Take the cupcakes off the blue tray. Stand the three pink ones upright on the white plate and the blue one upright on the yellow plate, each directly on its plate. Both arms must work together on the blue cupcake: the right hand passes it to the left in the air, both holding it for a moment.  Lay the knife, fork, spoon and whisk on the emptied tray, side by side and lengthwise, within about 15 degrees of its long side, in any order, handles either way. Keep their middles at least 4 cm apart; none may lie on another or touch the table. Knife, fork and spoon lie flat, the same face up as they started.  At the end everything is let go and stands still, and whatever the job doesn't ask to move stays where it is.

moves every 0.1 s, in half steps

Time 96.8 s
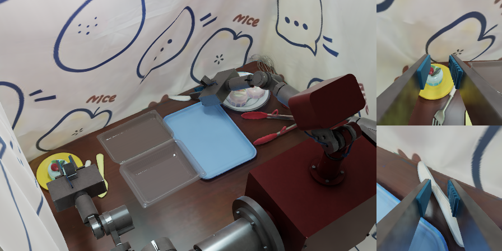C550 R502812552433563539549499587025e598758476 L405785456454526585588501547029e479790346

hold
hold
hold
R507500500496500495500
R514500500493498489500
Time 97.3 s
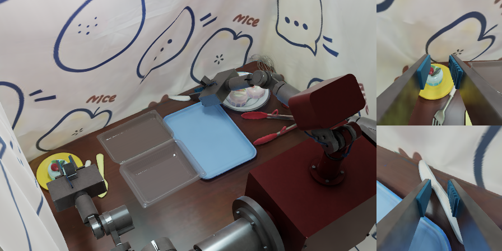C550 R502812551434565537549501587025e598757477 L405785456454526585588501547029e479790346

R515498502494498487500
R514498504495498490500
R508504503497498493500
R503510502
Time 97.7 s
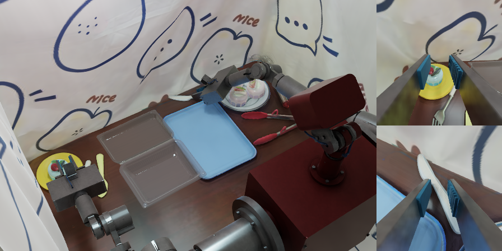C550 R504813551438571534548500588025e598752480 L405785456454526585588501547029e479790346

R501512503
R499510502
R500508500
R500506500
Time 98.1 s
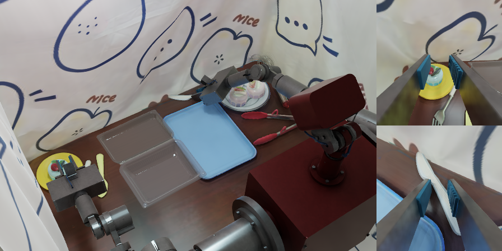C550 R504814552438570534548500588025e598751482 L405785456454526585588501547029e479790346

R500504500500500500495
R500502500500500500495
R500500500500500500495
hold
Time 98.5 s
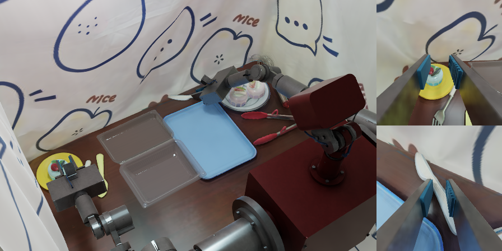C550 R504814553437570535548500588020e598751481 L405785456454526585588501547029e479790346

hold
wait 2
R500500500502512501500
R498500499501524503500
R497506493502524501500
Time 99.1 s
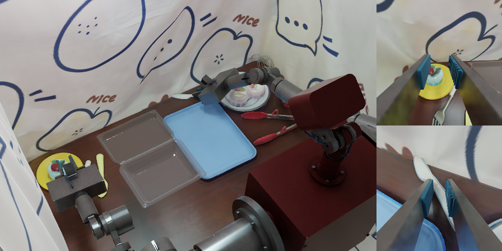C550 R505814554440569541557500582019e597754478 L405785456454526585588501547029e479790346

R495502497502524501500
R497500498500514500500
hold
R501498498500500500507
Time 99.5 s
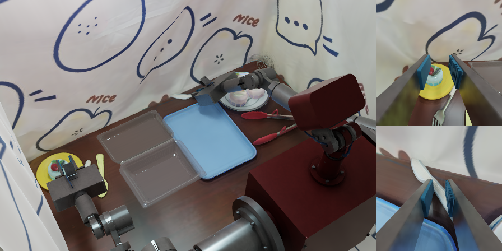C550 R504814553445569547565501576021e595756475 L405785456454526585588501547029e479790346

R500494500500500500507
R500488500
R500480500
R498486499502488501500
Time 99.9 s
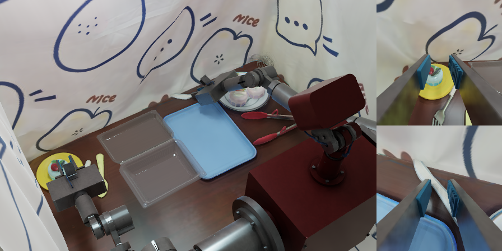C550 R504812552444569546563500578025e595756475 L405785456454526585588501547029e479790346

R498496499502476501500
R500498500500476500500
R500498500497476501500
R499496502499486502500
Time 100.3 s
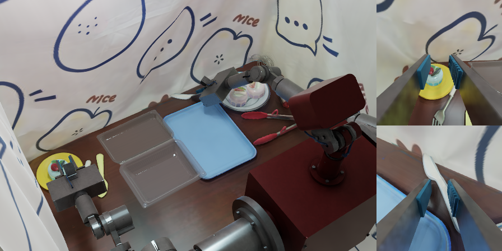C550 R504813551438570535549499587025e597754478 L405785456454526585588501547029e479790346

R500496504
hold
hold
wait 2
R504498505499504497500
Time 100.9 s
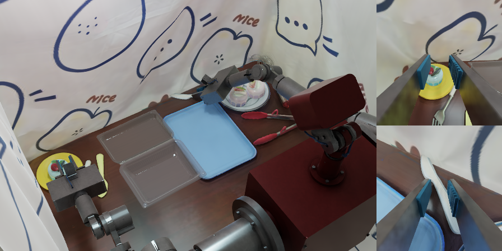C550 R504813552437570535549500587025e598754480 L405785456454526585588501547029e479790346

R508498510498508496500
R505504508
R501512503
R500512500
